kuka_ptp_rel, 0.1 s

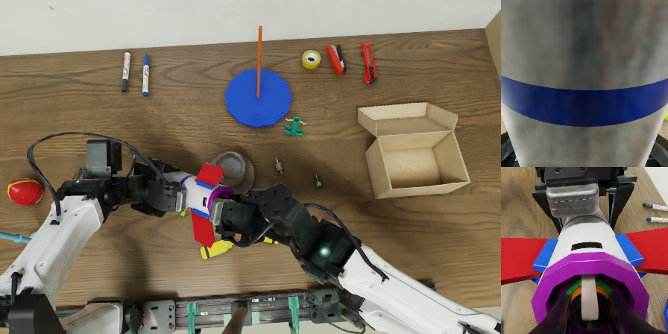R joints 48 60 32 -3 -10 -37, 213 20 185, 44 74 -51, 88 -23 42, 23. L joints -4 81 44 -31 35 101, 287 144 101, 27 -58 -77, -87 20 -46, 69. Camera 54 -25 835, 34 -2 -94, -7 -100 0

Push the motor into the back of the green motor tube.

R: PTP_REL {A1 0.83, A2 0.40, A3 -0.56, A4 1.00, A5 1.16, A6 0.80}
R: GRIP(0.0)
L: PTP_REL {A1 0.07, A2 0.08, A3 0.17, A4 -0.27, A5 -0.06, A6 0.10}
L: GRIP(28.1)
